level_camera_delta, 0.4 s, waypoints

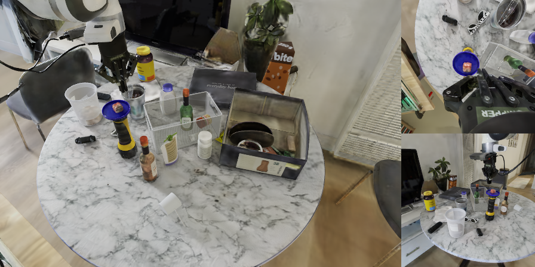R -227 474 676, 4 100 -7, 73 2 68, 7. Camera 742, 1 70 71, 100 -2 0

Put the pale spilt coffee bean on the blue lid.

R459508487504495501493
